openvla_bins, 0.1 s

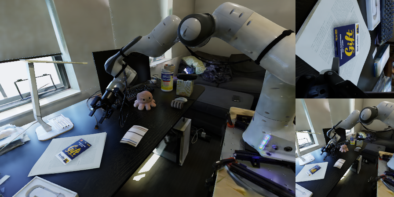R -270 106 710, -41 80 -44, -36 -58 -73, 74. Camera 502, -5 -90 -43

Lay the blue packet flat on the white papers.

128 128 128 128 128 128 215
